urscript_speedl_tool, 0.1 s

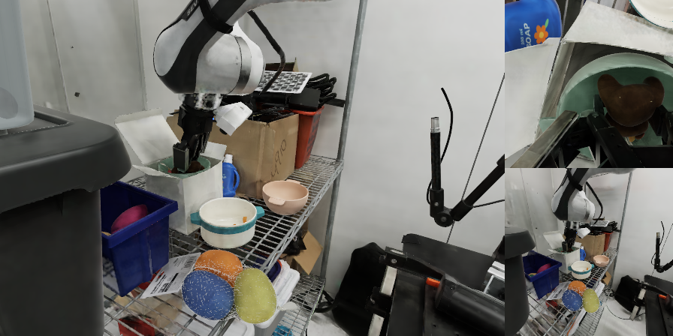R -145 254 628, -22 96 14, -22 9 -97, 45. Camera 372, 1 36 93, 100 -3 0

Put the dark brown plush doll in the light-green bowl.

speedl(in_tool([0.000, 0.000, 0.000, 0.00, 0.00, 0.00]), a=5)
rq_move(197)
